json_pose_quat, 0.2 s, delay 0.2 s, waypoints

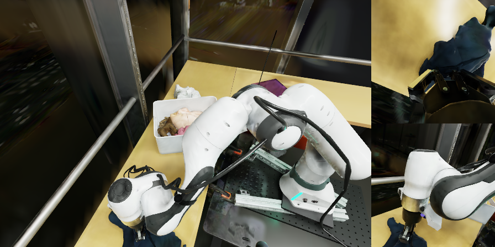R 546 421 53, -1 -2 -100, -63 78 -1, 31. Camera 289 568 907, 29 -63 -72, -91 -41 0
{"arm": {"position": [0.546, 0.421, 0.053], "rotation": [0.007, 0.334, -0.943, 0.007], "gripper": 0.031}}

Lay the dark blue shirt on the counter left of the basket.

{"arm": {"position": [0.552, 0.426, 0.039], "rotation": [0.001, 0.324, -0.946, 0.001], "gripper": 0.053}}
